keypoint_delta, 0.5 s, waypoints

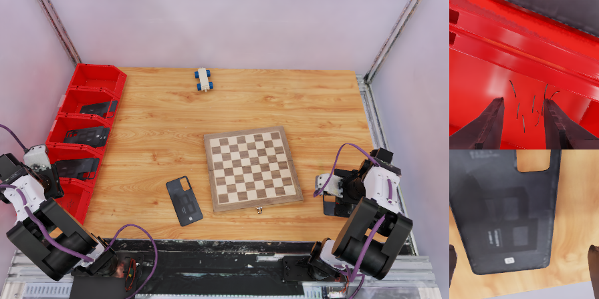R 415 943 352, -7 99 13, 13 -12 98, 92. L -505 923 363, -14 87 48, 96 0 29, 27. Camera 992, 1 87 49, 100 -1 0

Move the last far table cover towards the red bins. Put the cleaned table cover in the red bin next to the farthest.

R503521501492493476491510486 L500500500504500501496500499
